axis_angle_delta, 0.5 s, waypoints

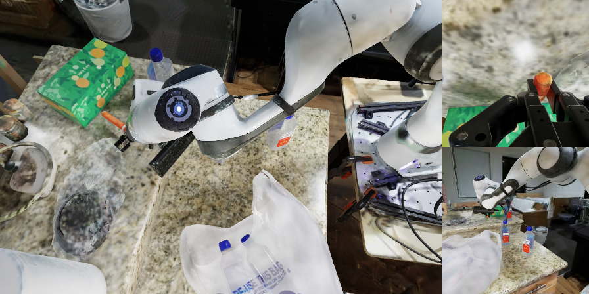R 830 105 164, 49 -32 -81, 54 84 0, 18. Camera 582 451 808, 2 -44 -90, -100 -7 1

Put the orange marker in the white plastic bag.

position: -3.8 3.2 2.1; rotation: 0.04 0.12 0.99 32.7; gripper: 0.0
